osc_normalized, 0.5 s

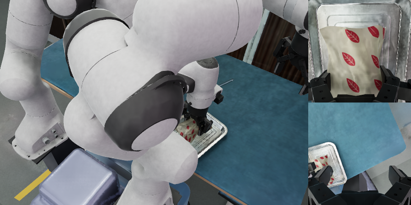R 338 -469 399, 0 -1 -100, -49 -87 0, 85. L 302 -239 53, -1 0 -100, -25 -97 0, 60. Camera -306 -473 909, 55 38 -75, 57 -82 0

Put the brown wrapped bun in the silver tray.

[0.000, 0.000, 0.000, 0.000, 0.000, 0.000, -0.99, -0.003, 0.001, -0.088, 0.000, 0.000, 0.000, 0.50]
